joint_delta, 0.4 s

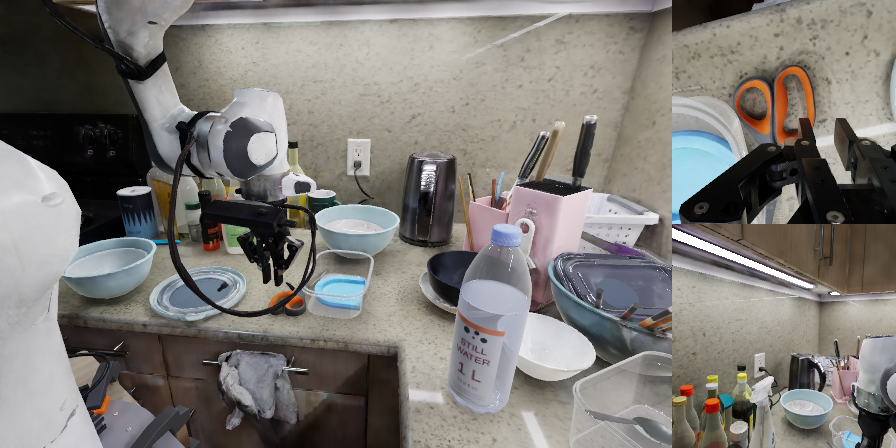R joints 12 2 2 -153 0 157 0, 409 98 57, 2 1 -100, -26 97 0, 21. Camera -10 -354 400, 76 54 -36, 58 -81 0

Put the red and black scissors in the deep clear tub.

R501533499501494533507501
